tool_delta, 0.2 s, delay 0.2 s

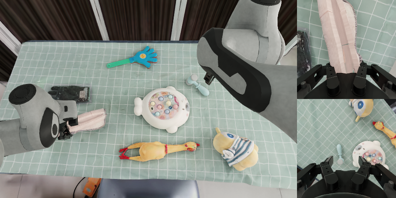R 245 615 366, 0 100 0, -75 0 -66, 68. L -337 781 214, -1 100 -1, 22 -1 -98, 50. Camera 854, 0 91 40, 100 1 0

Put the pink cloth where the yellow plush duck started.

R500500500 L498585518501501509501
